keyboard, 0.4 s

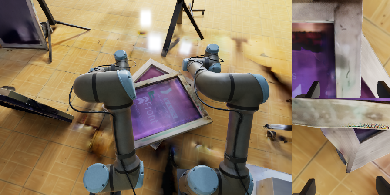R 393 1067 821, -1 100 -1, -47 1 88, 87. L -166 1076 789, 0 100 -1, -33 1 94, 87. Camera 1224, -2 85 53, 100 2 0

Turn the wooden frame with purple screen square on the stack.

R> a21 r2 s31 q19
